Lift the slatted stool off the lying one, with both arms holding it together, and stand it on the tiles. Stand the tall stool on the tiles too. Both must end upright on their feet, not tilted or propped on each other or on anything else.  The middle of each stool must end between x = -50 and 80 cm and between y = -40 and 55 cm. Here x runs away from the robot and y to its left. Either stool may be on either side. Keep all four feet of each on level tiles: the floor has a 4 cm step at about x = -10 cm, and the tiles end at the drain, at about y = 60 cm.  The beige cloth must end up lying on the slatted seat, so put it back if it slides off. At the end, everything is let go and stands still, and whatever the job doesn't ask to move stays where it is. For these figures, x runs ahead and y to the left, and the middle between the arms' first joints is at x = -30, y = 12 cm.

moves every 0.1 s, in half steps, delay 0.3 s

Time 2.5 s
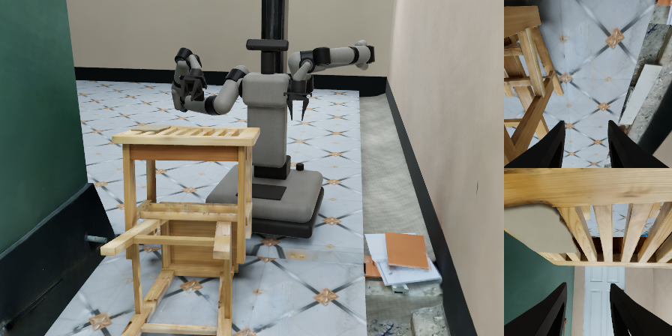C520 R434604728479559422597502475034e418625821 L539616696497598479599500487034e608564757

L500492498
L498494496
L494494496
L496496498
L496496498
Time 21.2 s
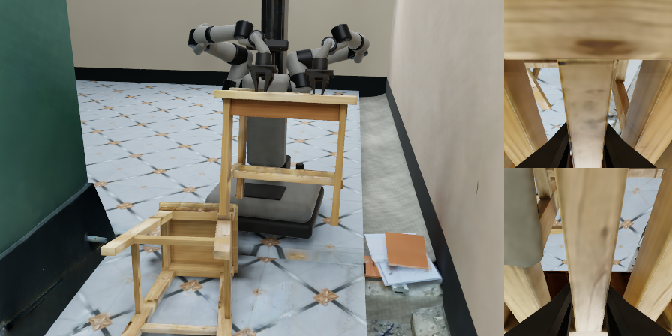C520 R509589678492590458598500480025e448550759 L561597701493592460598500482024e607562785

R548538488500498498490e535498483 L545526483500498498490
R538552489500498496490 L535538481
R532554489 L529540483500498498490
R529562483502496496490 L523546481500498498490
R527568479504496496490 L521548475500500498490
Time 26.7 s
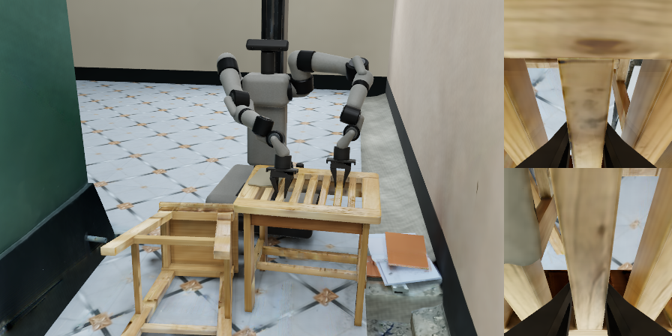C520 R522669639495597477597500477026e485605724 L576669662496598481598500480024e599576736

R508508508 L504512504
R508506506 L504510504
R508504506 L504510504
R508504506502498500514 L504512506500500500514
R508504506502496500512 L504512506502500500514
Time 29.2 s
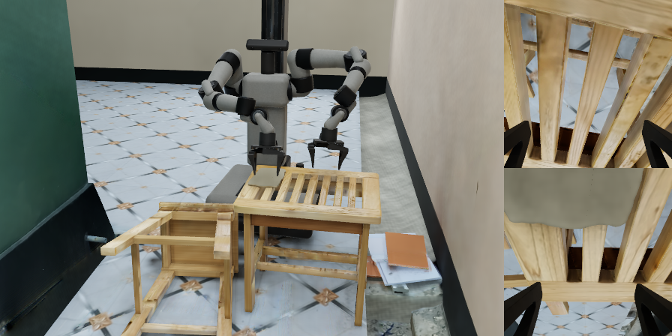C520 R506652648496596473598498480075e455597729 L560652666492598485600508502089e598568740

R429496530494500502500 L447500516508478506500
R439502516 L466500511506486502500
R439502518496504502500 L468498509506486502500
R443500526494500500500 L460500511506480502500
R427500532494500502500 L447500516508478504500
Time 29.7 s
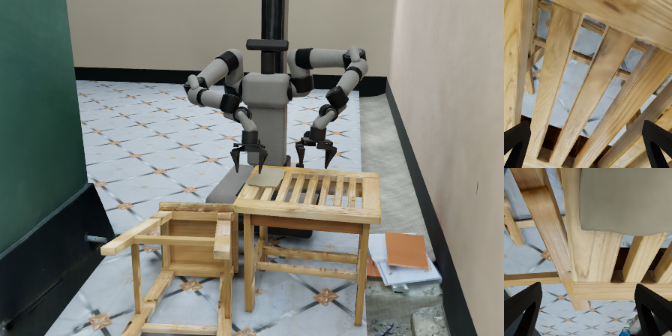C520 R490652652494595469598499479075e441594737 L550652668489599488598512516089e597567740

R437502516496504502500 L463500515506488502500
R437508516496504504500 L470500513506486502500
R439512524494500502500 L461502515508478504500
R431516532494498502500 L449502518508478504500
R437518520 L465500515506488502500
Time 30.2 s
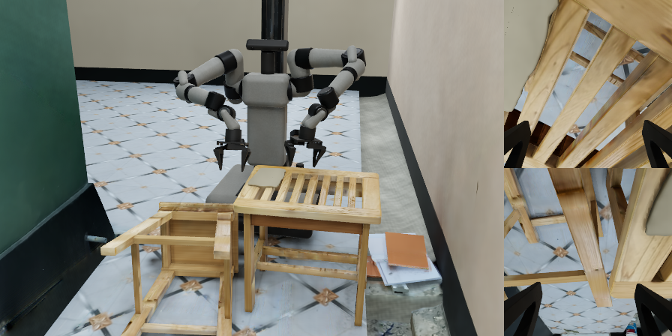C520 R478651657494594465598498479075e430592745 L542652670487599490593516532089e595567739

R445530520498502502500 L467500515506486502500
R451538522496500502500 L461500515508478502500
R441548530496500502500 L449502520510478504500
R449534520 L463502517508488502500
R449534520 L467502515506486502500
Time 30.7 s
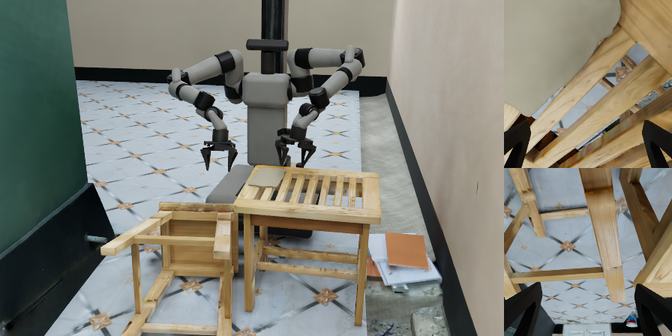C520 R467655662495591460598497481075e423591753 L532652672484598492585518550089e594567738

R453538520496500500500 L461500515508480504500
R443550528 L447500520510478506500
R449542524 L461500517506488504500
R453536520498502502500 L463500515506486504500
R451538520494500502500 L454498512506480506500
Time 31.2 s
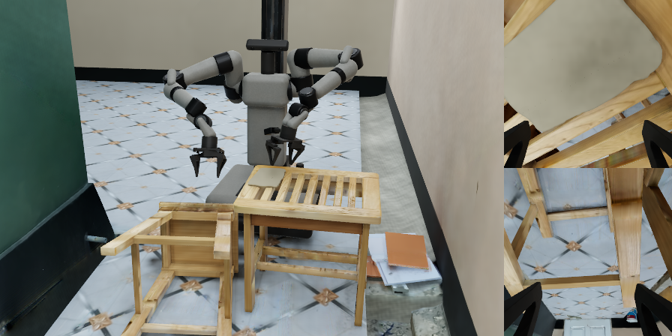C520 R454664667494590457598497480075e418593761 L522652675481598495575518564089e591567735

R439550530496500502500 L443498516508478506500
R453540526 L455496515506488506500
R455536523498502500500 L460494511504486506500
R449538520 L455498515506480506500
R439550530498500502500 L443498516508478506500
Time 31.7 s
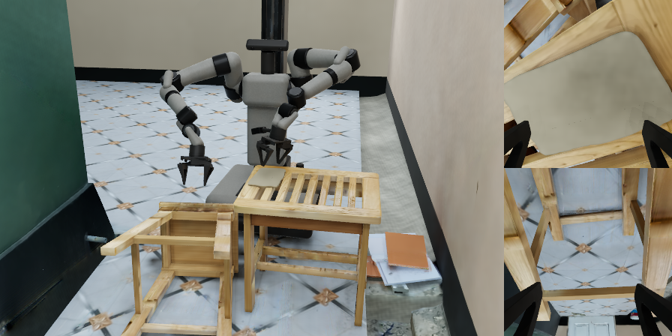C520 R442672672492589455598498480075e414595767 L512652678478597497564517575089e588567731

R455540527 L455498517506488506500
R453538524498502502500 L455500517506486506500
R447538522 L449500516508476506500
R443546528498502500500 L441498518508478508500
R441548532498502502500 L433500524510478508500
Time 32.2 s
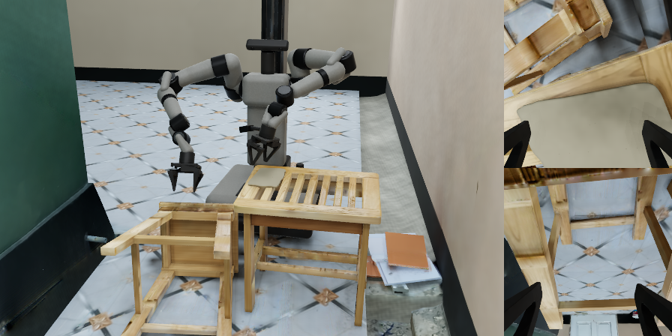C520 R434679675493587450598497482075e412596772 L503652680474596496549517585089e583569727

R447546528 L431502524512470508500
R459534523 L445502520508480506500
R467528519500502500500 L447506518508480506500
R471522515 L441512516510472508500
R475522515498500500500 L443510516508480508500
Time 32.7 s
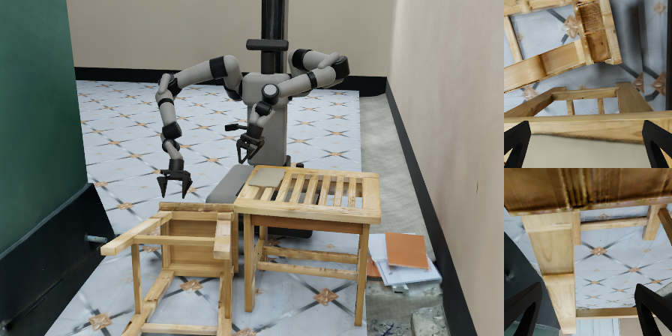C520 R421688680493585448598497481075e411599776 L487652685468595496527513595089e575574719

R480514513 L453534522508490504500
R492506508 L462552513506488502500
R496504506 L462564511506486502500
R496504506 L461566519506494502500
R496504506 L469568515
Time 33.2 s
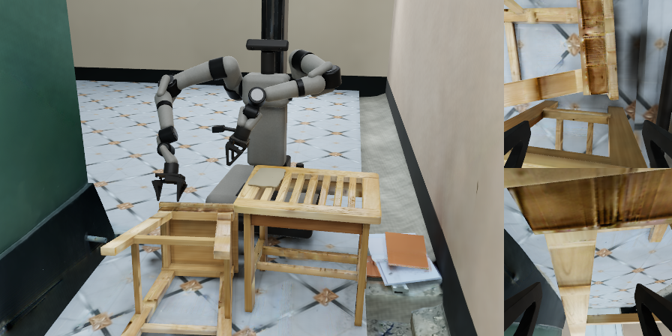C520 R418691681493584447598496481075e410600777 L477658686464593494511511599089e568582714

R496504506 L478572509
R498504504 L486550510
R498502504 L486552512
L480556505
L482564509
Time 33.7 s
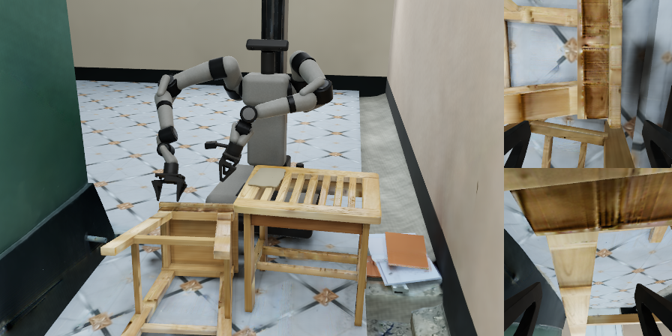C520 R417691681493585447598496481075e410599777 L469674689463593495508509599089e560595710

L485560516
L484542507
L488536506
L492530508
L494522506
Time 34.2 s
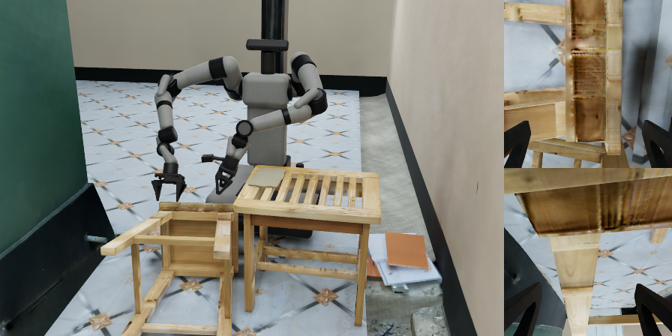C520 R417691682493585447598496481075e410599777 L466685689463593495508509599089e556602709

L494516504
L494516504
L496518504
L498516504
L498514504
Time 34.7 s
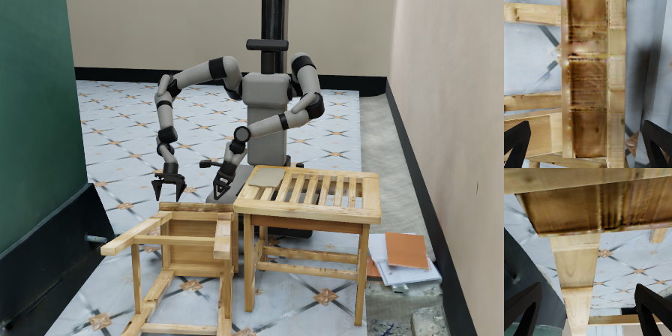C520 R417691682493585447598496481075e410599777 L464690689463593495508509599089e554605709

L496514504
L496514504
L498510504
L500506504
L500504502
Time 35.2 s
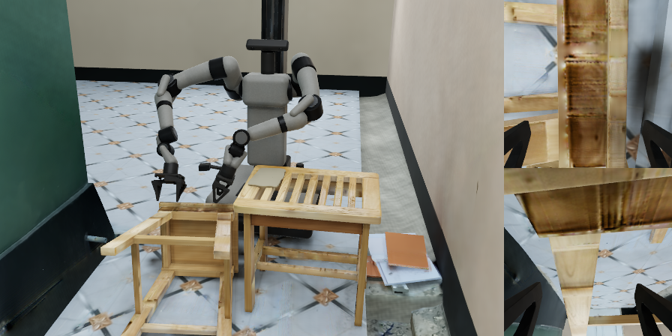C520 R417691682493585447598496481075e410599777 L463693690463593495508509599089e552607709

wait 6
R490522500 L494522504
R478542499 L486542508
R478552493 L484554511
R497542480 L482546509
R503524470 L484532501
